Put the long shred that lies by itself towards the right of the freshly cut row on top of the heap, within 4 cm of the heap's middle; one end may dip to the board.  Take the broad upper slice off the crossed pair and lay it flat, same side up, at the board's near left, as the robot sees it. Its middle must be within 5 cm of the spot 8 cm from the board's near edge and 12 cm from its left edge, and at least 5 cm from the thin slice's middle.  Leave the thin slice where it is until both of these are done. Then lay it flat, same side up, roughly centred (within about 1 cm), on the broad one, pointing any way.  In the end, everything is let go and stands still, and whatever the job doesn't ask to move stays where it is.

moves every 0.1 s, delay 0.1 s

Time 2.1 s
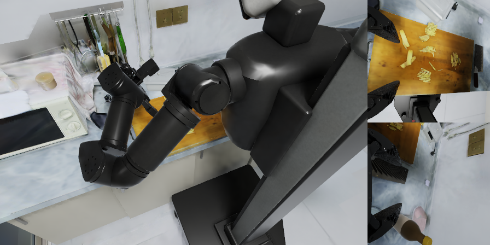C551 R604665488452558566580499559092e636657373 L470680412540589522548500412093e455632315

L525515512499510502500e500510519
L529516513499512502500e500511523
L532517514499513503500e500511525
L534518514500514505500e500510527
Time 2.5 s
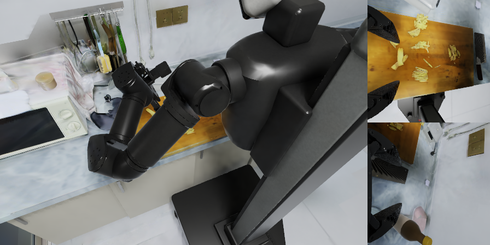C551 R604665488452558566580499559092e636657373 L479686417540591516535501406093e455636323

L535518513500516506500e500509529
L534518511499517506500e500507531
L533517510499518508500e500505532
L530516509500519509500e500503532
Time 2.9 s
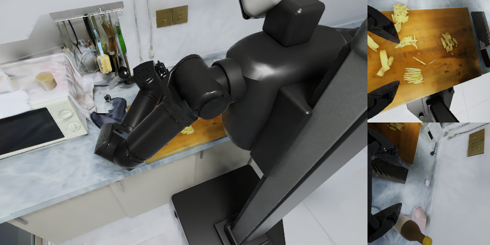C551 R604665488452558566580499559092e636657373 L492694422533594507513503401093e455639334

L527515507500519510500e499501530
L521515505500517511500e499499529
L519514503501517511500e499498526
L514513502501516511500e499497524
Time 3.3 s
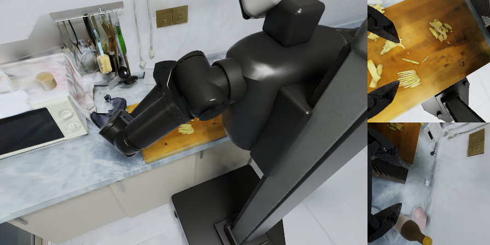C551 R604665488452558566580499559092e636657373 L501700425519598501487503401093e454640346

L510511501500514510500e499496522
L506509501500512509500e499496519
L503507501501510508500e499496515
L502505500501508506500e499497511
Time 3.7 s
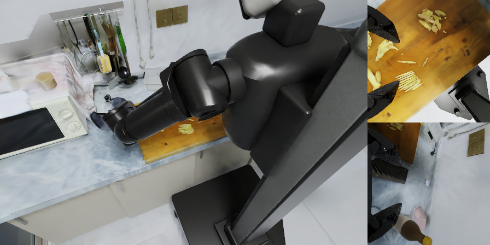C551 R604665488452558566580499559092e636657373 L504704426505600500469501405093e454638354

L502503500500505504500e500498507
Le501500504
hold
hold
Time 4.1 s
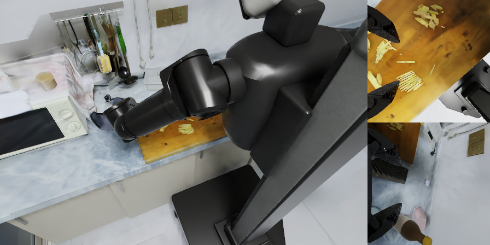C551 R604665488452558566580499559092e636657373 L504705425500600500464500407093e454637357

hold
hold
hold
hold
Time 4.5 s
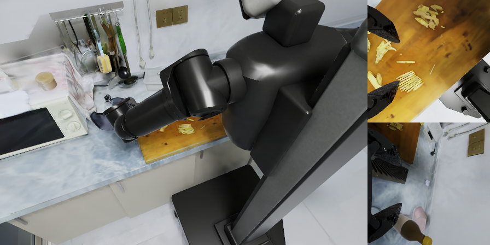C551 R604665488452558566580499559092e636657373 L504705426500600500464500407093e454637357

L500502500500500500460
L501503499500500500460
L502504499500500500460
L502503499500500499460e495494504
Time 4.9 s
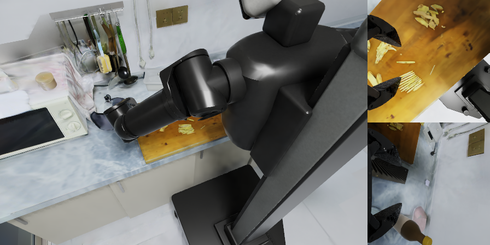C551 R604665488452558566580499559092e636657373 L504706426500600500463500407069e454637357

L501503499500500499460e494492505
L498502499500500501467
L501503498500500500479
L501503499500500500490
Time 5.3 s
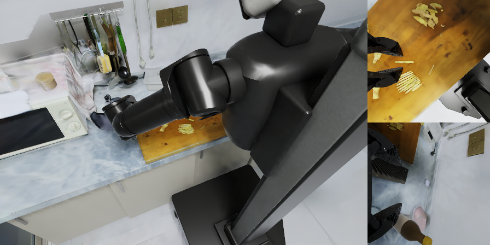C551 R604665488452558566580499559092e636657373 L505707425500600500463500407025e453636358

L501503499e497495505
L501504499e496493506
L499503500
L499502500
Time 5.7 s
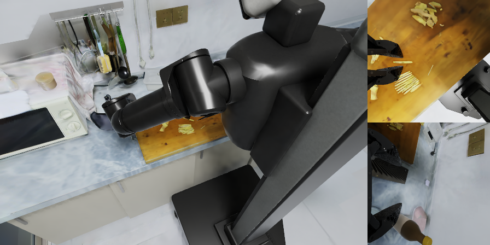C551 R604665488452558566580499559092e636657373 L505708425500600500463500407020e452634359

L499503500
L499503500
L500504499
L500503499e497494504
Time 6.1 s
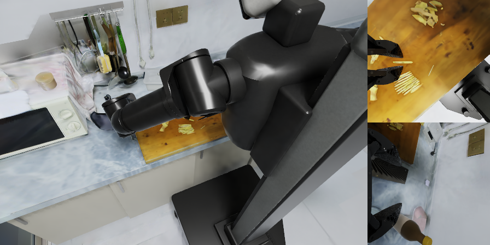C551 R604665488452558566580499559092e636657373 L505709425500600500463500407020e452634360

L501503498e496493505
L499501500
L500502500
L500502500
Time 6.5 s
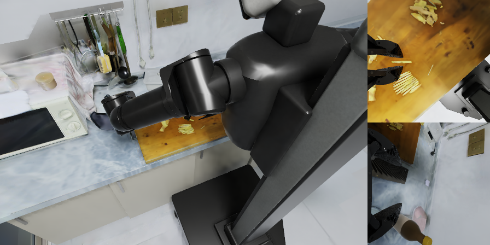C551 R604665488452558566580499559092e636657373 L505710425500600500463500407020e451633361

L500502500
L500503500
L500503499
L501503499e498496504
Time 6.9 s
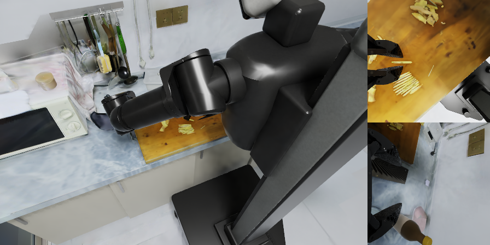C551 R604665488452558566580499559092e636657373 L505711425500600500464500407020e451633361

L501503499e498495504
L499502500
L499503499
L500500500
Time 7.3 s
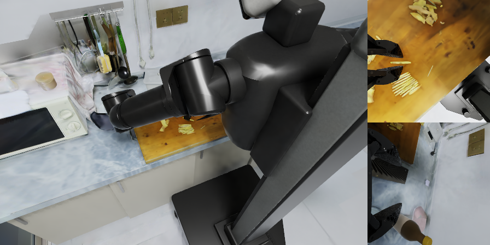C551 R604665488452558566580499559092e636657373 L505711425500600500463500407020e451632362

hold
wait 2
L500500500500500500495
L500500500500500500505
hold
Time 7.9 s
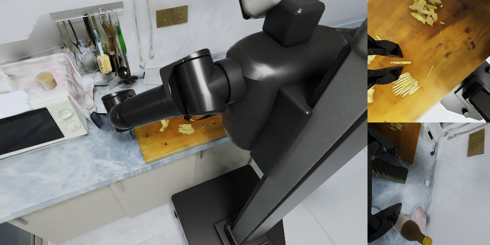C551 R604665488452558566580499559092e636657373 L505711425500600500463500407019e451632362

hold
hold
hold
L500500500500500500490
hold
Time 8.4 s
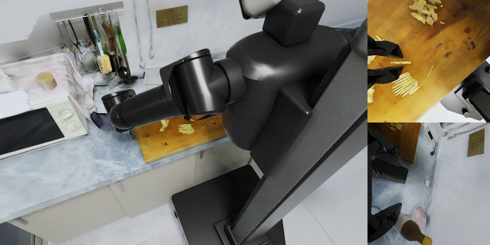C551 R604665488452558566580499559092e636657373 L505711425500600500463500407016e451632362

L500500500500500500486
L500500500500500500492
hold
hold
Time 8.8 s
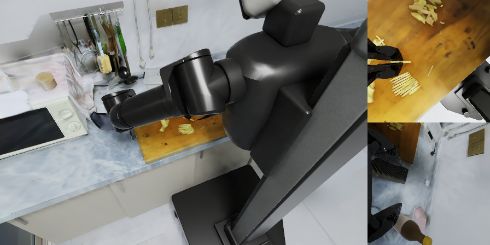C551 R604665488452558566580499559092e636657373 L505711425500600500463500407001e451632362

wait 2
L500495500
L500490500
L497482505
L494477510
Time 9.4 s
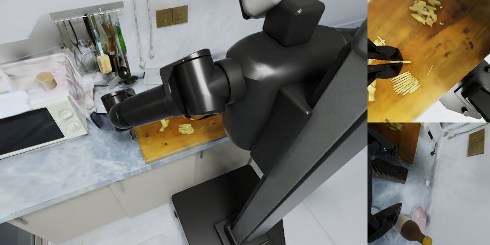C551 R604665488452558566580499559092e636657373 L505709425500600499463499407001e450631363

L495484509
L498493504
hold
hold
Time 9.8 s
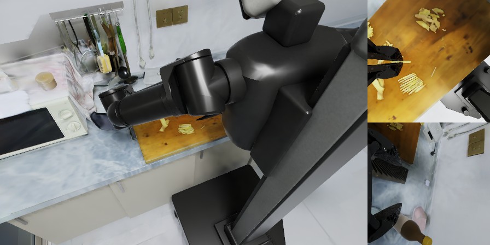C551 R604665488452558566580499559092e636657373 L504704428500600500463500407001e450629364

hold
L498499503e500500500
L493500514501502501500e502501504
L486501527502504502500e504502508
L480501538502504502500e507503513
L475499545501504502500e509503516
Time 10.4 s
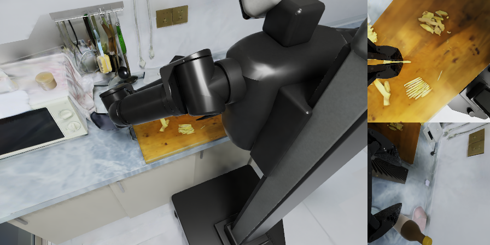C551 R604665488452558566580499559092e636657373 L500705434498600501459500409001e451630366

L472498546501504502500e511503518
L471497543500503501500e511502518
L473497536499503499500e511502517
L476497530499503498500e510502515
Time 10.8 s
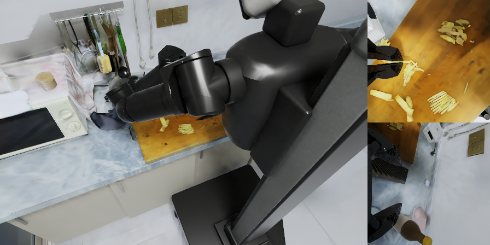C551 R604665488452558566580499559092e636657373 L490704451496600501452500412001e455631373

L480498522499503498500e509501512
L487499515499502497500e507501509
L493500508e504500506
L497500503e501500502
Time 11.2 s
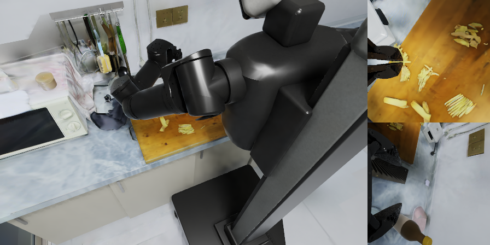C551 R604665488452558566580499559092e636657373 L483704459500600500448500414001e458631377

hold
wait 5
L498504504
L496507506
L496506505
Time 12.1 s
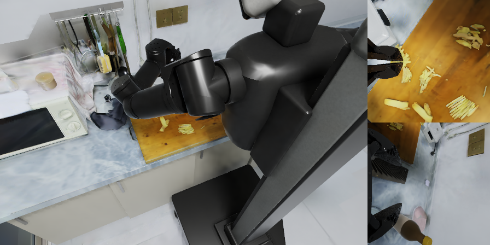C551 R604665488452558566580499559092e636657373 L482705461500600500448500414001e459631378

L497507503
L498508503
L498507501e498495504
L499505500e497494503
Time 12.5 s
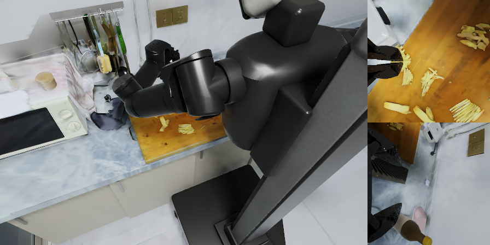C551 R604665488452558566580499559092e636657373 L482707462501600500448501414001e460631380

L497504499
L498504499
L498503499
L499502499500500500514
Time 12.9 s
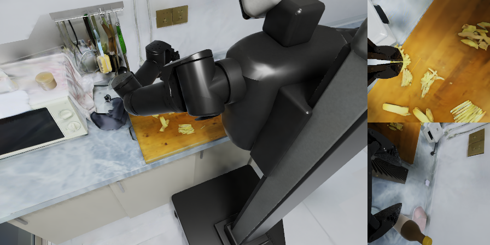C551 R604665488452558566580499559092e636657373 L481709462500600500448500414001e459630381

L499501499500500500513
L499501499500500501511
L499501499500500501505
hold
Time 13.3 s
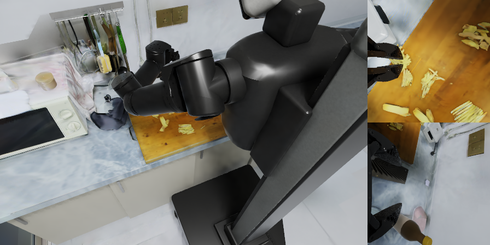C551 R604665488452558566580499559092e636657373 L481709463500600501448501414011e459630381

hold
hold
L500495499500500500517
L500490500500500500517
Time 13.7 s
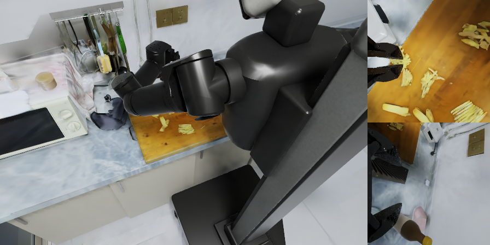C551 R604665488452558566580499559092e636657373 L481709462500600500448500414013e459630380

L499485496500500500522
L498482492500500500515
L499488495501500500509e490492495
L500496499501500500505e495494499
